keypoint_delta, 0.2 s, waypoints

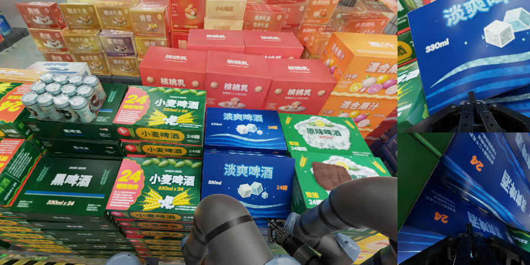R 335 926 315, -44 37 82, -73 39 -56, 0. L 122 889 324, 4 38 92, 93 32 -17, 0. Camera 1857, 2 74 67, 100 -2 0

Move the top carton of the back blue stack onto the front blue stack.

R500500499504498503497502498 L500500500
